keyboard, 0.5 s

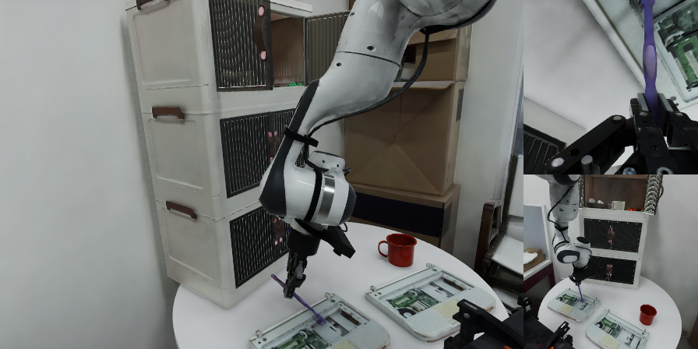R 34 471 658, -29 96 0, 0 0 -100, 13. Camera 580, -2 26 97, 100 6 0

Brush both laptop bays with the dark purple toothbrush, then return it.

> d26 r4 w16 k1 j1 x12
